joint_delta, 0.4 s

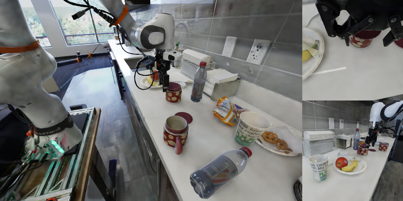R joints -5 7 20 -132 -4 140 21, 506 138 86, -1 1 -100, -8 -100 -1, 88. Camera 316 -445 412, 17 81 -56, 97 -22 -4

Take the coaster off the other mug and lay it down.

R506545490548468496521500
